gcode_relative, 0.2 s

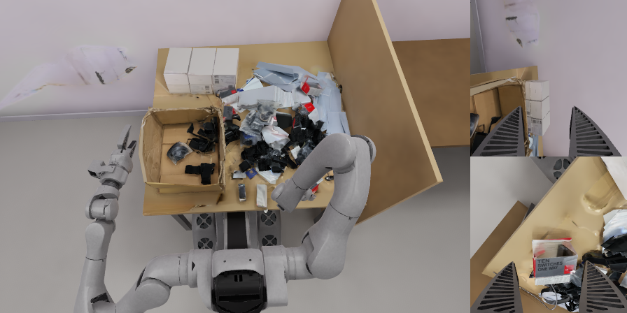R 335 -310 118, 33 -39 -86, 74 67 -2, 111. L 514 402 354, 95 -7 -29, 29 -5 96, 79. Camera -46 -7 1330, 42 0 -91, -5 -100 -2

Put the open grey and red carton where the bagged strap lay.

T1 G91 G1 X-6.9 Y2.1 Z31.5 A-0.1 B0.1 C-0.1 S112.1
T2 G91 G1 X0.0 Y0.0 Z0.0 A0.0 B0.0 C0.0 S80.1
